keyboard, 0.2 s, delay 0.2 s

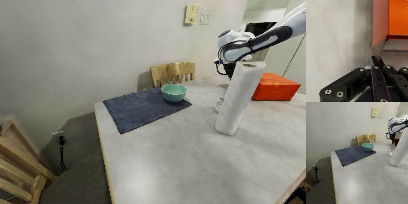R 567 325 827, 47 88 8, 1 9 -100, 3. Camera 373, -1 51 86, 100 2 0

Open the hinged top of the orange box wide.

> r41 s6 i8 x3
